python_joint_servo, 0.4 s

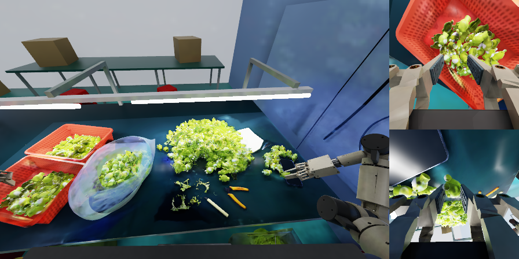R joints 150 -75 107 69 39 -122 -54, 455 -488 72, 17 58 -80, -84 51 20, 25. L joints -106 -34 75 -108 -45 117 -31, 364 783 168, 12 23 -96, 53 -84 -14, 42. Base. Head 0 41. Camera 121 0 679, 75 -1 -66, -1 -100 0
right.servo_j([2.619, -1.310, 1.859, 1.213, 0.679, -2.133, -0.950])
right.gripper.move(0.025)
left.servo_j([-1.856, -0.596, 1.304, -1.884, -0.788, 2.038, -0.543])
left.gripper.move(0.042)
base.move(0.000, 0.000, 0.000)
head.move(0.000, 0.720)

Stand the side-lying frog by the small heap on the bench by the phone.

right.servo_j([2.652, -1.278, 1.858, 1.142, 0.717, -2.199, -0.441])
right.gripper.move(0.020)
left.gripper.move(0.043)
base.move(0.000, 0.000, 0.001)
